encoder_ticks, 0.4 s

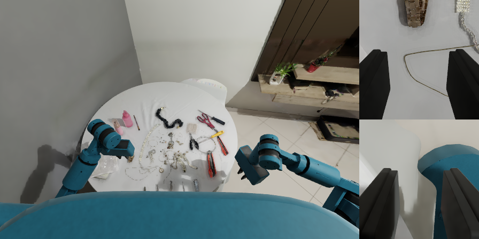R joints 130 -67 23 107 47 -102 -40, 342 -301 91, -1 -1 -100, -94 -35 1, 21. L joints -99 -95 128 -114 3 118 -35, 419 281 117, 14 -1 -99, -4 -100 0, 30. Torso joints 353. Base. Head 0 50. Camera 60 1 833, 64 0 -76, 1 -100 1
3529,1282,2313,3268,2579,891,1595,21,918,971,3504,747,2077,3392,1655,30,353,0,0,2048,2048,2617

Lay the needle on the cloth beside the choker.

3529,1282,2313,3268,2578,891,1595,20,918,971,3504,747,2077,3392,1655,30,353,0,0,2023,2048,2615
